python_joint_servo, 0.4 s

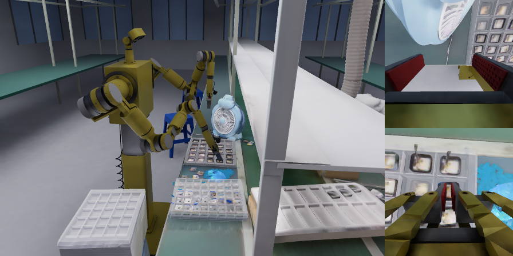R joints -63 114 -161 77 -6 -98 -113, 492 -8 37, 44 3 -90, 9 -100 1, 9. L joints -138 -71 116 -116 -59 143 -57, 406 426 218, -2 0 -100, -1 -100 0, 83. Camera 492 -1495 761, -10 93 -34, 99 11 0
right.servo_j([-1.097, 1.988, -2.811, 1.347, -0.105, -1.714, -1.971])
right.gripper.move(0.009)
left.servo_j([-2.404, -1.247, 2.023, -2.017, -1.029, 2.490, -0.995])
left.gripper.move(0.083)

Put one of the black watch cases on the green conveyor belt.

right.servo_j([-1.102, 1.987, -2.810, 1.341, -0.110, -1.704, -1.969])
right.gripper.move(0.011)
